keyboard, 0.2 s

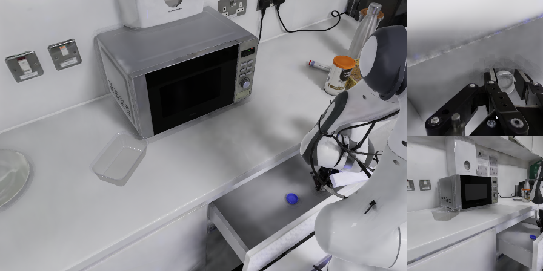R 427 913 650, 0 100 -2, -98 0 -21, 29. Camera 741, 0 71 70, 100 0 0

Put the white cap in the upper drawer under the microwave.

> z18
